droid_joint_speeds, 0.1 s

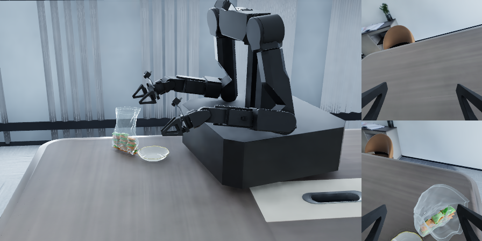R joints 8 3 -8 -108 -6 9 32, 419 -235 297, 93 6 -37, 6 -100 0, 99. L joints -5 -16 -5 106 1 -9 -29, 432 218 297, 92 -15 -36, -26 -92 -28, 99. Camera 896 1689 906, -32 -88 -34, -94 34 0

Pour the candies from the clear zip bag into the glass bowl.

[-0.03, 0.25, 0.05, -0.03, -0.15, 0.29, 0.31, 0.01, 0.04, -0.35, -0.02, -0.18, 0.34, -0.51, 0.46, 0.01]
